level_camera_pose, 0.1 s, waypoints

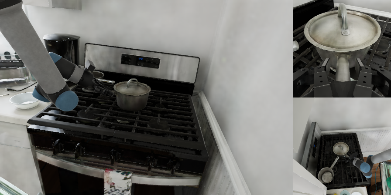R -151 351 794, 78 53 34, 40 0 -92, 45. Camera 506, 4 42 91, 99 -10 0
R462588449578553534540500408045

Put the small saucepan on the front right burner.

R461575450573563528535502406051
